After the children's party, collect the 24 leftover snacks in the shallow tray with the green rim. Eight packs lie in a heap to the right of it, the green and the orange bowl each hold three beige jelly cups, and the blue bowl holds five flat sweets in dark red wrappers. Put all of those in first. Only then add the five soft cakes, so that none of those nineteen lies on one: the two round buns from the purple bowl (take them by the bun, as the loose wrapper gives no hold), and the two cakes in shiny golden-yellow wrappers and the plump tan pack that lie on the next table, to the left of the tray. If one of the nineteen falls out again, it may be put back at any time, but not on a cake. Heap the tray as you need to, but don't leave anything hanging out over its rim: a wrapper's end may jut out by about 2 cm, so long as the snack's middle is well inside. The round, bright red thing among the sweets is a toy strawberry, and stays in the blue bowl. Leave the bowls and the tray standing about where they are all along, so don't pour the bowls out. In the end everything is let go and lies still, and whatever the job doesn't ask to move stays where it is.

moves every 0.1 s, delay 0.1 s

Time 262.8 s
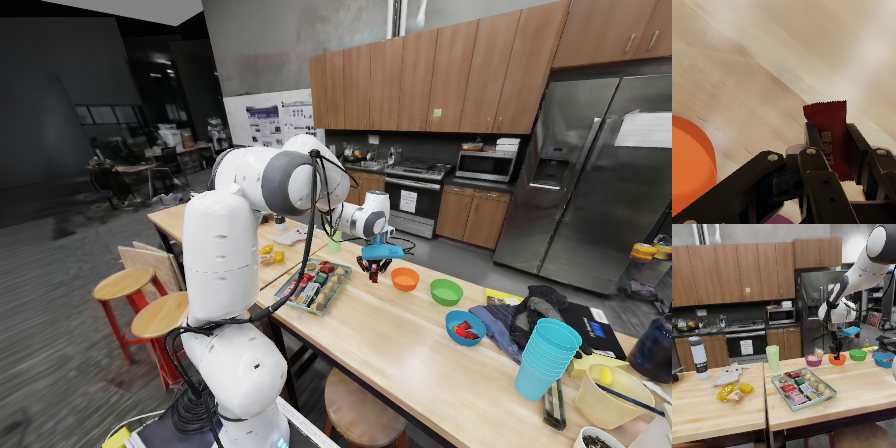C526 R526653434498600498400498501021e465529353

R458499520502509498490
R458499520502509498490
R459499519503509498490
R459499519503509498490
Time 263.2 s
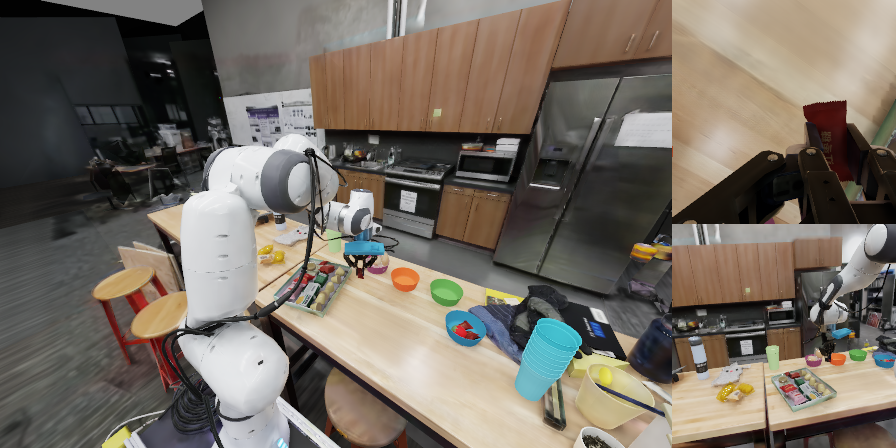C526 R512653442498600498401498511021e462528354

R459499519502509498490
R460499519502508498490
R459499520502508498490
R459499522502509498490
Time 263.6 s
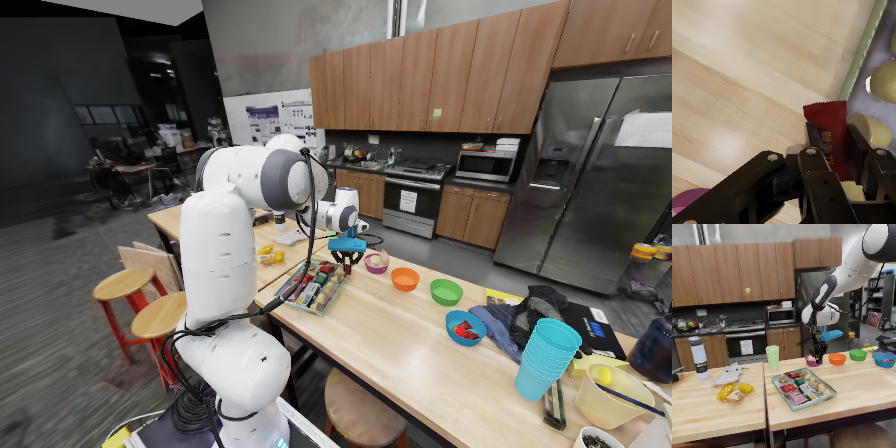C526 R501653448498600498402499519021e459528356

R461499522502509498490
R461499524502509498490
R461500526502509499490
R463501527502508499490
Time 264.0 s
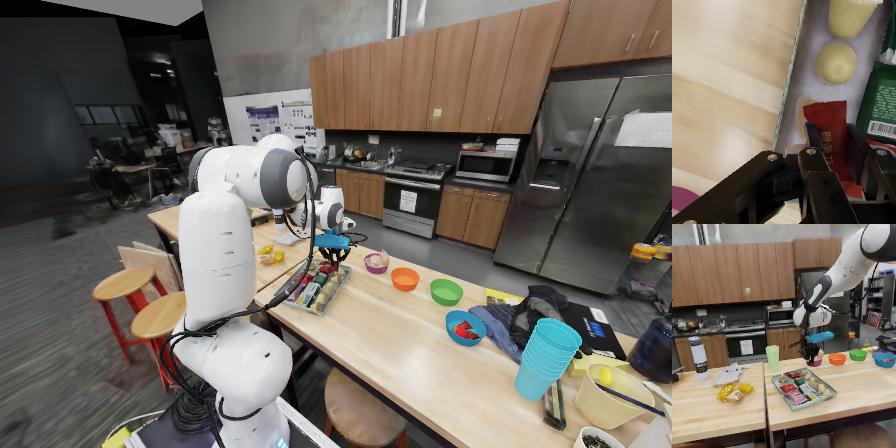C526 R489652454499600498404500528021e457528357

R462504528502509499490
R461506528501509500490
R462508528501509500490
R467519525501507500490
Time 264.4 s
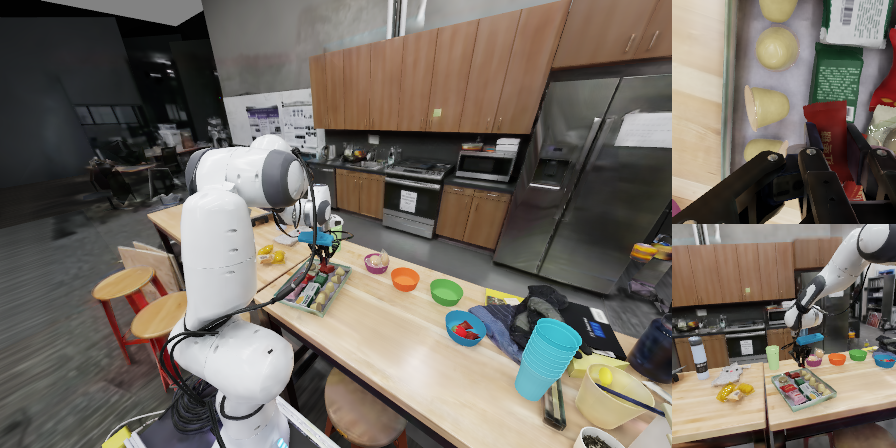C526 R477652461500600499407500536021e455529360

R472530522501506500490
R479533518501504500490
R487536514501503500490
R494534511
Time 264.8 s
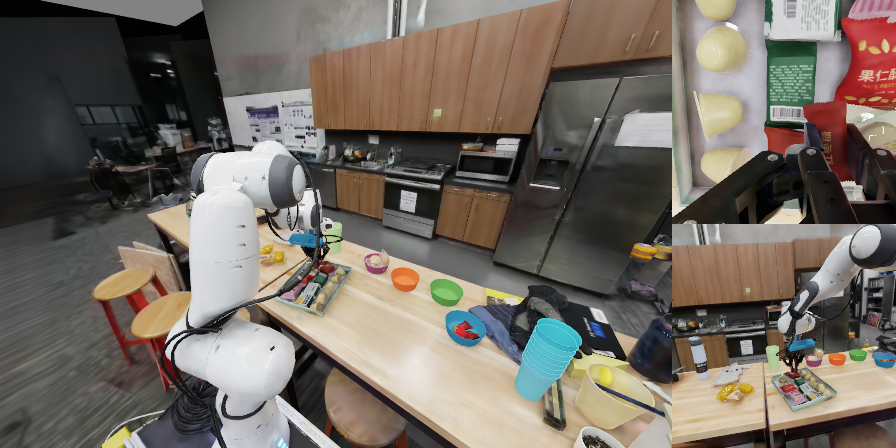C526 R468659466500600498409501542021e454532365

R498528509
R499522508
R499514507502500500517
R500508506503500500517
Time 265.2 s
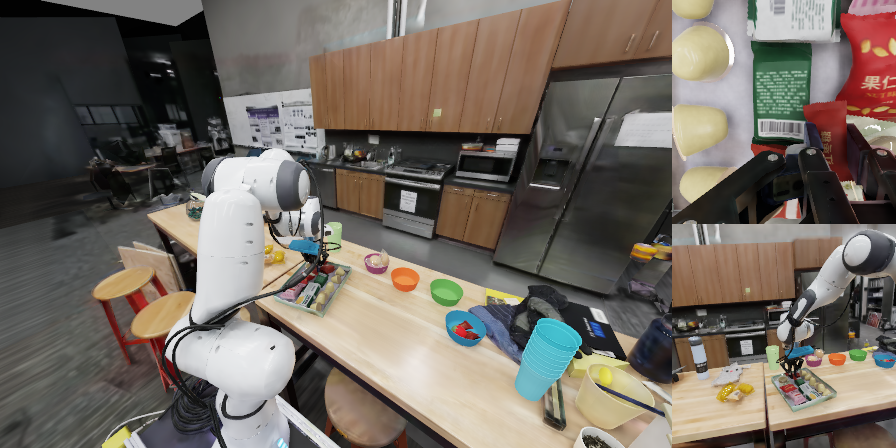C526 R467666467500600498409501543021e455536370

R500504506503500500517
R500502505502500500510
R500502504
R500502504
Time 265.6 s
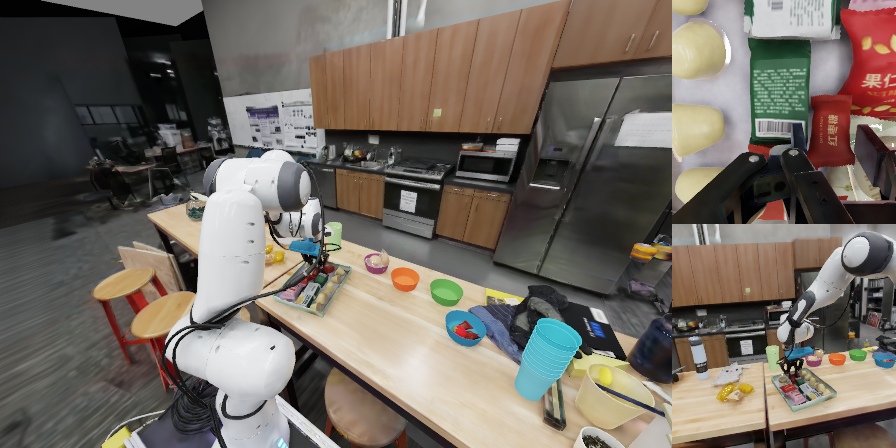C526 R467667468500600498409500543038e456536371

R500503504
R500503502
R500502501
hold
